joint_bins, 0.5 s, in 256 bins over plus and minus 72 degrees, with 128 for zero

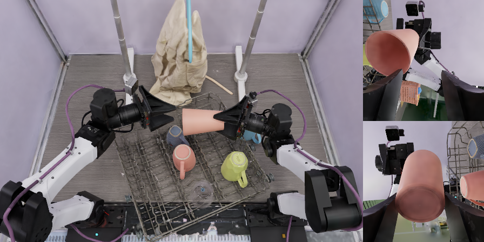R joints 6 71 24 42 -60 87, 253 -109 229, 39 92 -5, -5 -3 -100, 66. L joints -25 66 42 14 41 -82, 251 42 292, 40 -91 -14, 4 -13 99, 61. Camera -167 -4 977, 49 1 -87, -1 -100 -2

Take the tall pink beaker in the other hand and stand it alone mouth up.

128 128 128 127 128 127 73 128 127 128 128 127 128 172
